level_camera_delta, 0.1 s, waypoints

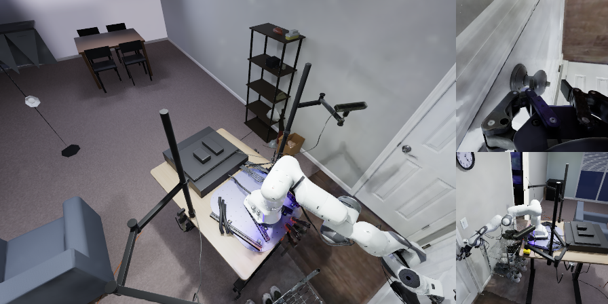R 1025 1260 192, 70 71 -1, -30 30 91, 51. Camera 1141, 0 73 68, 100 0 0

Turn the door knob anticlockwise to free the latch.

R499500497500501500501
